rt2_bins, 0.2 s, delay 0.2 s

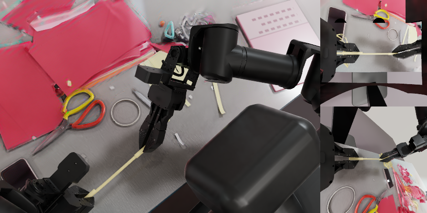R 312 -24 71, -29 75 -59, 91 2 -42, 11. L 311 176 70, 1 -31 -95, -100 0 -1, 10. Camera 55 165 1028, 30 -28 -91, -68 -74 0

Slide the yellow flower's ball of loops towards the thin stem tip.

0 128 128 115 128 128 128 255 128 128 142 130 128 127 188
